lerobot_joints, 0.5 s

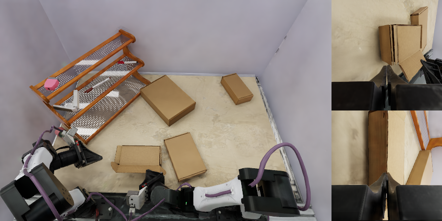R joints 88 93 35 30 31 -48, 127 74 84, 55 73 -41, 58 2 81, 1. L joints 42 73 33 -54 60 26, 188 287 86, 55 -67 -50, 1 -59 81, 0. Camera -89 -3 856, 56 1 -83, 3 -100 0
{"right_j1.pos": 87.6, "right_j2.pos": 93.4, "right_j3.pos": 34.8, "right_j4.pos": 30.3, "right_j5.pos": 31.4, "right_j6.pos": -47.7, "right_grip.pos": 2, "left_j1.pos": 42.2, "left_j2.pos": 73.1, "left_j3.pos": 33.4, "left_j4.pos": -53.7, "left_j5.pos": 60.2, "left_j6.pos": 25.6, "left_grip.pos": 0}

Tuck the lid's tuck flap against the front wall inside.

{"right_j1.pos": 80.9, "right_j2.pos": 84.8, "right_j3.pos": 44.9, "right_j4.pos": 7.6, "right_j5.pos": 18.4, "right_j6.pos": -40.9, "right_grip.pos": 0, "left_j1.pos": 35.9, "left_j2.pos": 75.8, "left_j3.pos": 29.4, "left_j4.pos": -40.7, "left_j5.pos": 64.0, "left_j6.pos": 14.3, "left_grip.pos": 0}
